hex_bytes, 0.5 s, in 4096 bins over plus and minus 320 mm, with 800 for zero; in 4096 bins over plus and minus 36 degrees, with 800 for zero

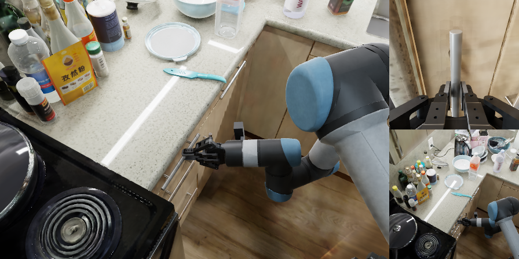R -15 735 424, -97 22 10, 21 97 -11, 12. Camera 651, 0 82 57, 100 0 0

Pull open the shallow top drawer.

7C481B76A6227EF8C8B1C
